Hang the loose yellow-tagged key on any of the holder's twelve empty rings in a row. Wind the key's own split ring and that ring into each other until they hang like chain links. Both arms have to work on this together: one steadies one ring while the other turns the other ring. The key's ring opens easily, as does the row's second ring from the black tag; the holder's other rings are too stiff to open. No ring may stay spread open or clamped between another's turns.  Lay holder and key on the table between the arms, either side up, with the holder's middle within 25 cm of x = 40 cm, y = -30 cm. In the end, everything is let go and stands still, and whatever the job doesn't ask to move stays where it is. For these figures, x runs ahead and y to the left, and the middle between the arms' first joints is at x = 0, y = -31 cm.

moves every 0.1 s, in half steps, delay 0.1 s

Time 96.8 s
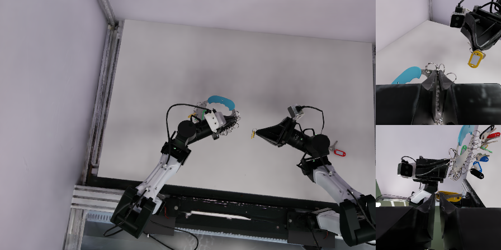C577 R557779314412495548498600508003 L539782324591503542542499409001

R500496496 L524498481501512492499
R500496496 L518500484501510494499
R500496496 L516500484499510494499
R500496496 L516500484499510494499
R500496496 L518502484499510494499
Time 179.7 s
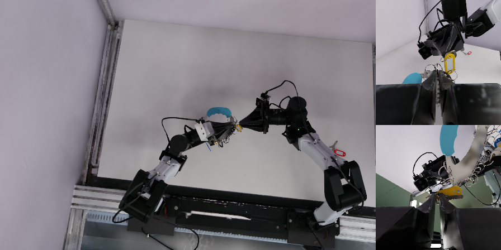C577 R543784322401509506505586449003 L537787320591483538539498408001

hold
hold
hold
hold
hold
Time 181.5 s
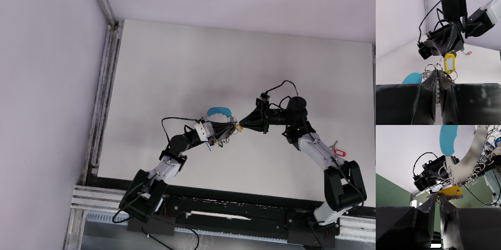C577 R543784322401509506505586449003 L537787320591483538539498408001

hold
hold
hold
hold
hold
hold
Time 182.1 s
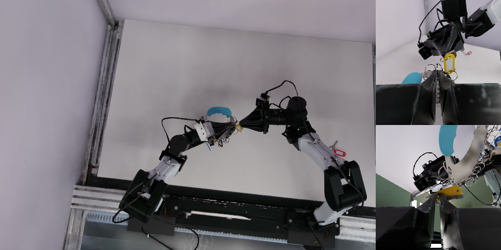C577 R543784322401509506505586449003 L537787320591483538539498408001

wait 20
R498502500
R496504500
R496504500
R496506500
R494508503
R494508503
R492510503
R492510503
R492510505
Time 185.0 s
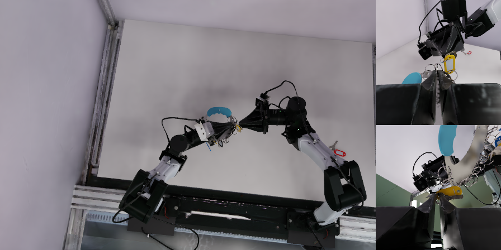C577 R542784322401509505505585448003 L537787320591483538539498408001

R494508505
R496506504
R496504504
R496504504
R496504504
R498504504
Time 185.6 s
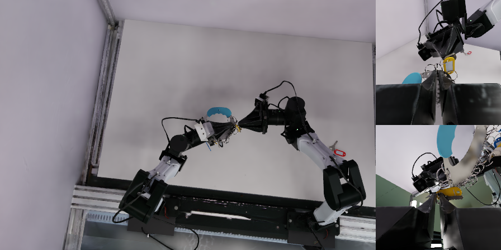C577 R542785322401509505505586448003 L537787320591483538539498408001

hold
hold
hold
hold
hold
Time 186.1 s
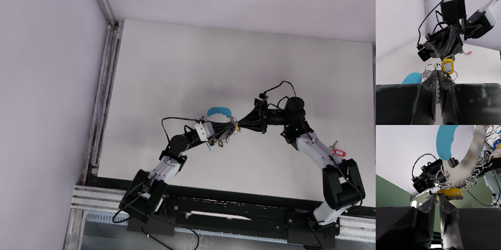C577 R541786322401509506505586448003 L537787320591483538539498408001

L502500498
hold
L502500498
L504500496
L504498496
L502498498
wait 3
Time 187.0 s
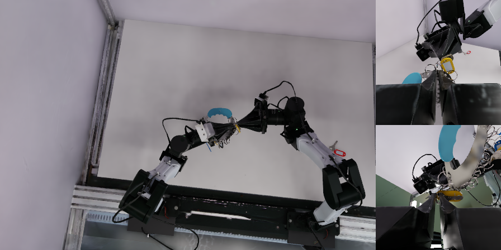C577 R541786322401509506505586448003 L537787320591483538538499408001

hold
hold
hold
hold
hold
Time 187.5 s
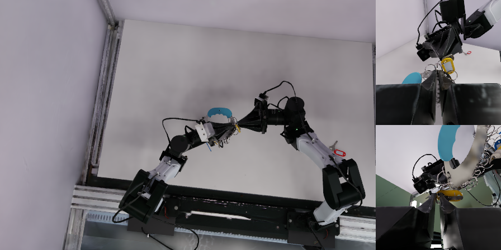C577 R541786322401509506505586448003 L537787320591483538539498408001

hold
hold
hold
hold
hold
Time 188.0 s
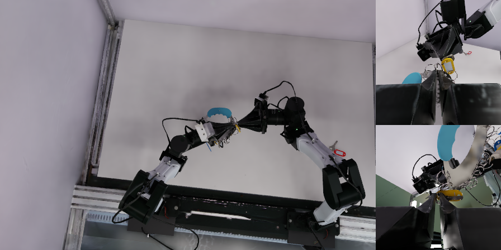C577 R541786322401509506505586448003 L537787320591483539539498408001

hold
hold
hold
hold
hold
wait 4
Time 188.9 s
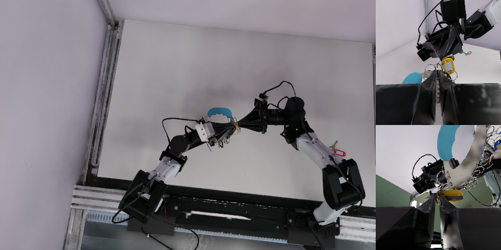C577 R541786322401509506505586448003 L537787320591483539539498408001

hold
hold
hold
hold
hold
hold
hold
hold
hold
R500502500
hold
hold
hold
hold
hold
R502502498
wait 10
R500496500
R500496500
R500496500
R500494500
R500494500
R500494500
R500494500
R500494500
R500494500
R500496500
R500496500
R500496500
R502494500
R504492500
R504490498
R504488496
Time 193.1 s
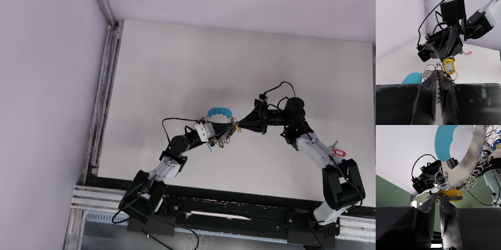C577 R542786322401509505505585448003 L537787320591483539539498408001

R504490496
R504496498
R502502500
R502504500
R500506502
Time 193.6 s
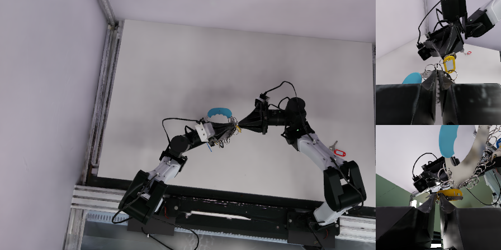C577 R542784321401509505505586449003 L537787320591483538539498408001

R500508502
R500510502
R500510502
R500510502
R500510502
R500510502
R500510502
R500510502
R500510502
R500510502
R500508502
R500508502
R500504500
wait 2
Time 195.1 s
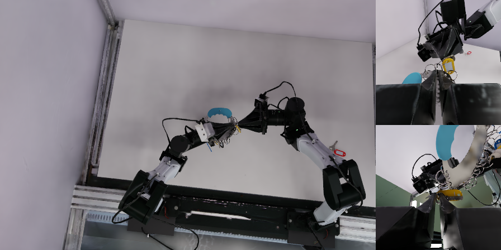C577 R542785321401509505505585448003 L537787320591483538538498408001

hold
L502500498500502500499
L504500496
L506500495
L507500493500504500499
L506500495
L506500495
L506500497
L504500498
L504500498
L504500498
L504500498
L504500498
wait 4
L498496502
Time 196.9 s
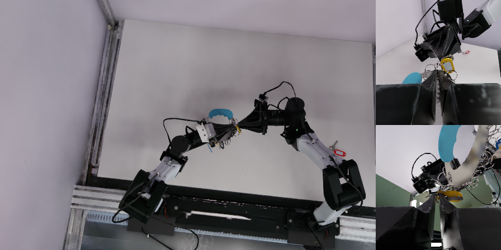C577 R542785321401509505505585448003 L538787319592483537537498407001

L498496502
L498496502
L498496502
L498498502
L500498502
L500496502
L500496502
hold
R504498498
R506498497
R510496495
R511496493
R512496495
R510496495
R506498497
R504500498
R504500498
R504502498
R504502498
R502504498
R502504498
R504504498
R502504498
R502504498
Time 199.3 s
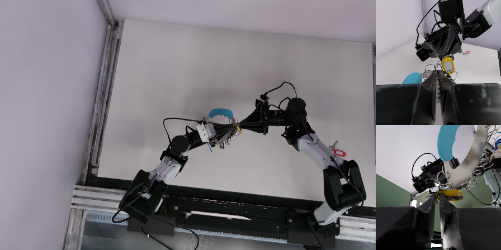C577 R542785321401509505505586448003 L538787319592483537537499407001

R502504498
R502504498
R502502498
hold
hold
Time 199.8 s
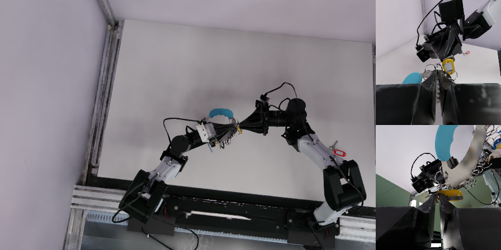C577 R543786321401509505505586449003 L538787319591483537537499407001

hold
R500496502
R502494502
R500490502
R500488502
R500488502
R500488502
R500490502
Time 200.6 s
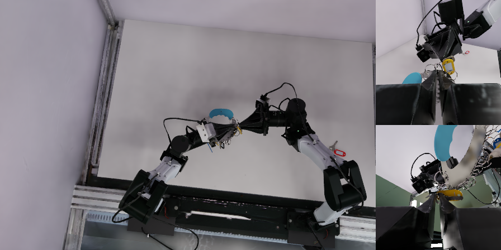C577 R543786321401510505506585447003 L538787319592483536537499407001

R500492502
R500494504
R500496504
R500496504
R500498504
hold
hold
R500498504
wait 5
R500496502
R500492502
R500490502
R500488502
R500488502
R500486502
R500488502 L500504500
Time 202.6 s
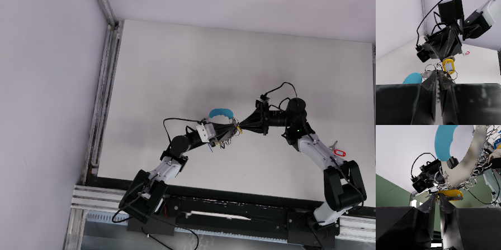C577 R543786321401509505506585448003 L538787319591482537537499407001

R500488502 L500504500
R500490500 L500506498
R500490500 L500506498
R500490500 L500506498
R500490500 L500504498
R500490500 L502504498
R500490500 L502504498
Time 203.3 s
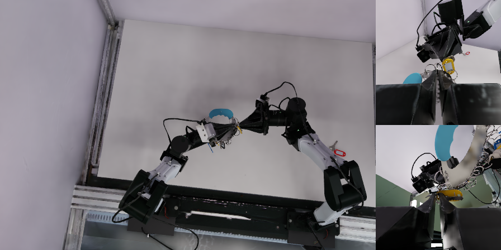C577 R543785321401510505506585448003 L538786319591482537537499407001

R500490500 L500504500
R500490500 L500504500
R500490500 L500504500
R500492500 L500504498
R498494498 L500504500
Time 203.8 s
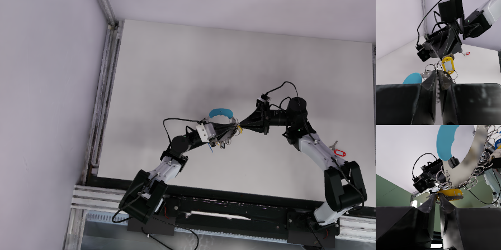C577 R543785321401510506505585448003 L538786319591482537537499407001

R498498496 L500504500
R497500494 L500504500
R497500494 L500504500
R497500494 L500504502
R498500496 L500504500
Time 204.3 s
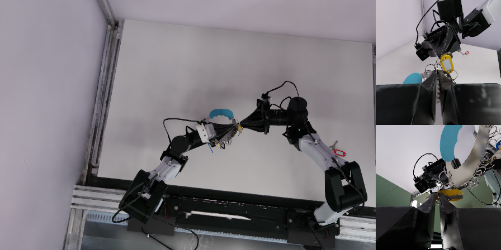C577 R543784322401510506505585448003 L538786319592482536536499407001

R498500496 L498504502
R498500496 L498504502
R498500496
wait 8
R502502496
R503502492
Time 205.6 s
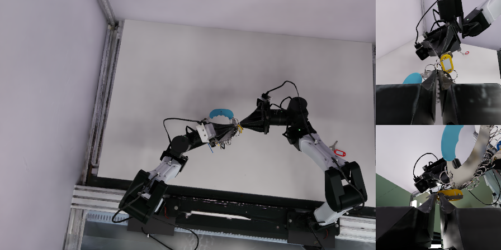C577 R543784322401509506505586449003 L538787319592482536536499407001

R505502489 L502502498
R507504487 L502502498
R507508485 L504502498
R505514485 L502502498
R503518488 L502502498
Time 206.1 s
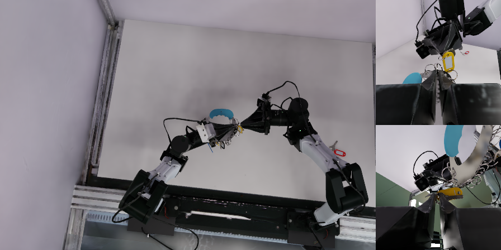C577 R544783320401509506505586450003 L538787319592483536536499407001

R501518492 L504502496500500500499
R501518494 L502500498
R501516494
R501518494
R501518494494500499498
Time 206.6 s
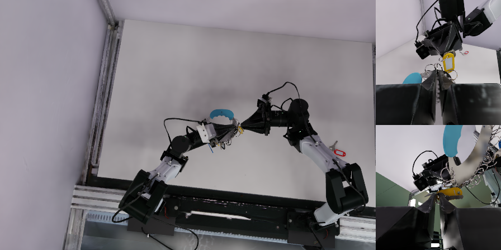C577 R544783320401508506505587450003 L539787318592483536536499407001

R502518496494500499498
R502518496494500497498
R502518496494500497498
R502516496494500497498
R502514496494500499498
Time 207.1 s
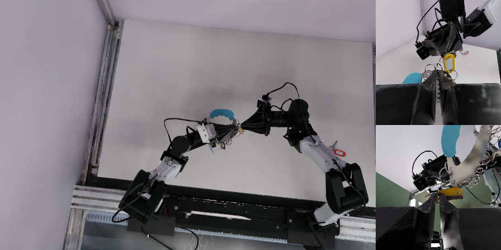C577 R544784320401509506505586450003 L539787318592483536536499407001

R502510498
R500506500
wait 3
L502500498
L502502496
L504500496
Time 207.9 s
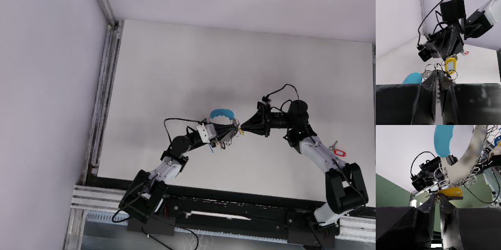C577 R544785319401509506505585448003 L539787318592483536536499407001

L502500496500502500499
hold
hold
hold
hold
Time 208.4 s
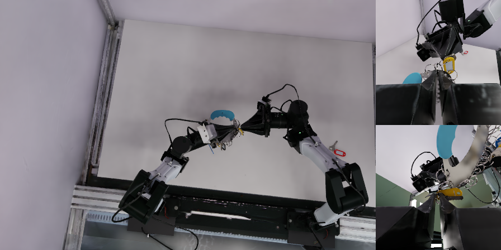C577 R544785319401509505505585448003 L539787318592483536536498407001

hold
hold
hold
hold
hold
hold
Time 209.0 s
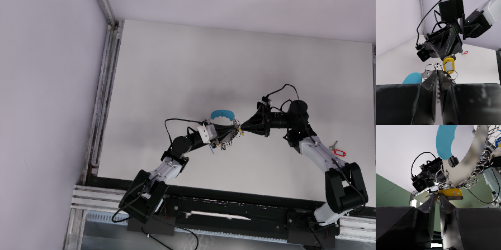C577 R544786319401509505505585448003 L539787318592483535536498407001

hold
hold
hold
hold
hold
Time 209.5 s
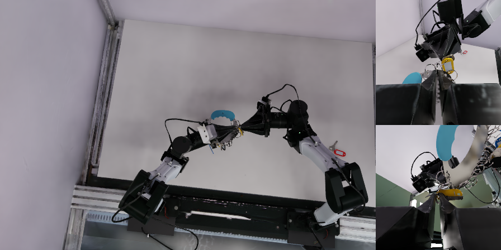C577 R544785319401509505505585448003 L539787317592483535535499406001

hold
hold
hold
L502498500
hold
L502498498
L502498500
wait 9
L502500498500502500499
R502500502
L504500496
L504500496
L504500496
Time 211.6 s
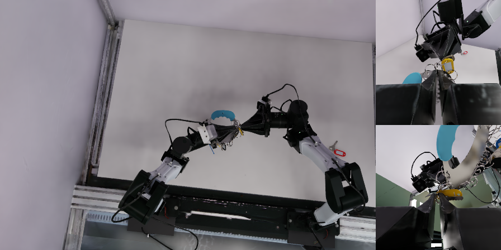C577 R544785319401509505505585448003 L540787317592483535536498407001

L504500496
L504500496
L502500496
hold
hold
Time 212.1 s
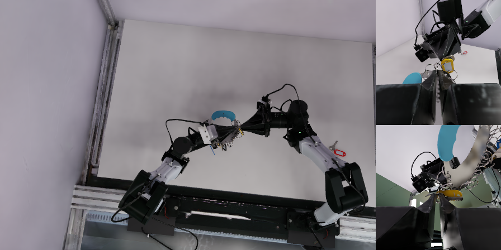C577 R544785319401509505505585448003 L540787317592483535535498406001

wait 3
R502500498
R504500496
R507500491
R509498487
R509500487
R511502487
R513504489
R513506491
R513506491
R515508492
R515506492
R513506491
R511508489
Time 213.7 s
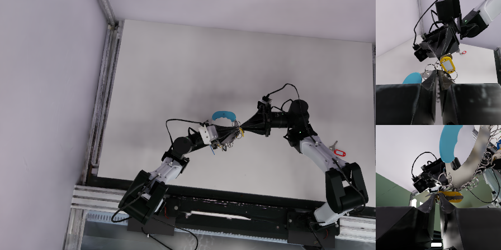C577 R545785320401509505505585448003 L540787316593483534534499406001

R509508489 L500502504
R509508487 L500504504
R509504489 L500504504
R507502489 L499502506
R503500492 L499500508
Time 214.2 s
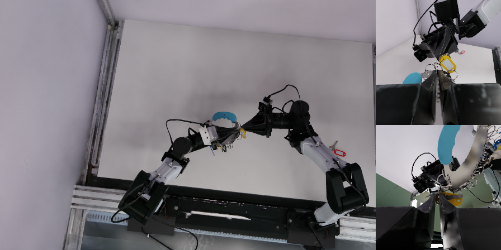C577 R545786319401509506505585447003 L541787315593483532533499405001

R501500494 L499500508
R499500494 L499500508
R499500494 L499500508
R500500496 L499500508
R500500496 L499498506
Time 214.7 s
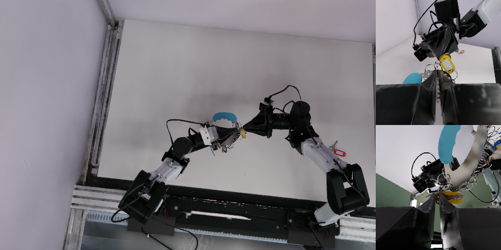C577 R546786319401509506505585448003 L541787315593483532533498405001

R500498496 L499496506
L498494504
L498494504
L498494504
L498496504
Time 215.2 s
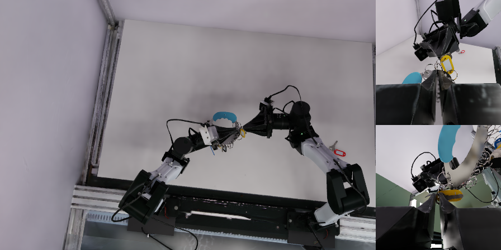C577 R546786319401509506505585448003 L541788316593483533533498406001

L498496504
L498496504
L498496502
R498500504 L503504494500506502499
R497500506 L505508491498508504499
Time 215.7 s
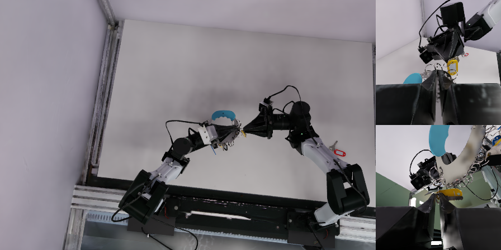C577 R546786317400509503506585448003 L540786317591481537537499407001

R497500508 L505510491498508504499
R499500508 L505510491498508504499
R499500508 L505508493496506504499
R499500508 L504508496496506504499
R499500508 L502508498
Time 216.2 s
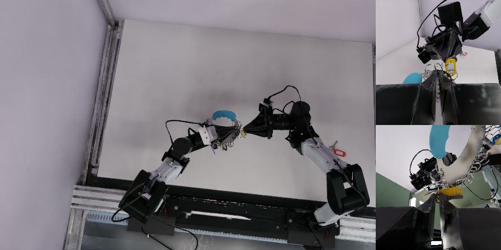C577 R546786317400509504506585448003 L540786316592481534535499406001

R499500506 L502504500
R498500504
hold
hold
hold
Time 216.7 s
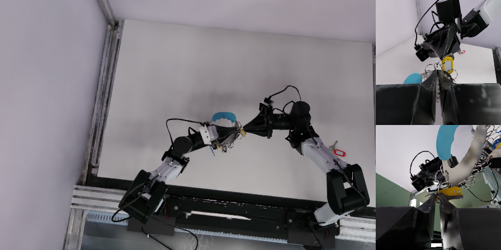C577 R546786318401509505505585448003 L541787316593483533533498406001

hold
hold
hold
hold
hold
hold
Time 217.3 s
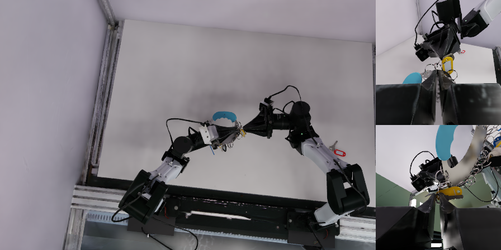C577 R546786318401509506505585448003 L541787316593484533533498406001

hold
hold
hold
hold
hold
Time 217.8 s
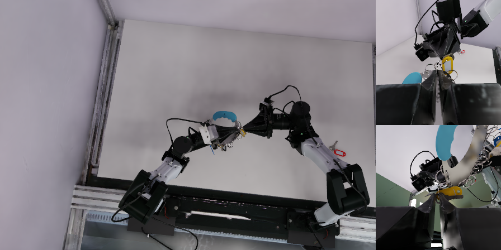C577 R546786318401509506505585448003 L541787316593483533533498406001

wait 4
R500500502 L500498500
R500498500 L502498498
L502498498
L504498496
L504498496
hold
L502498496
L502498496
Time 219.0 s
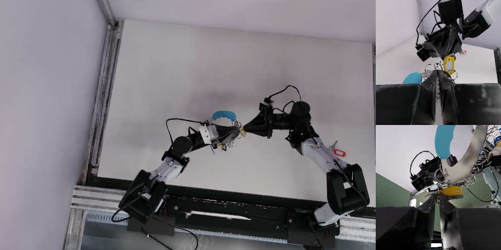C577 R546786318401509506505585448003 L540787317592483534534498406001

L502500496
L502500496
hold
hold
hold
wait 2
